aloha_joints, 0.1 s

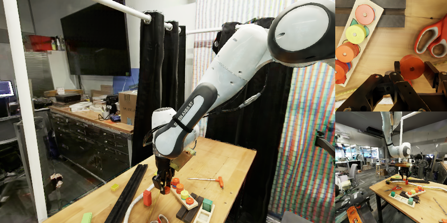R joints 0 27 8 -120 -7 145 -1, 570 86 122, -3 -1 -100, -24 97 -1, 35. Camera 136 468 606, 71 -65 -25, -68 -74 -1
[0.007, 0.464, 0.143, -2.093, -0.117, 2.528, -0.014, 0.44]

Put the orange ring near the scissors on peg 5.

[-0.054, 0.541, 0.146, -1.990, -0.093, 2.499, -0.109, 0.00]
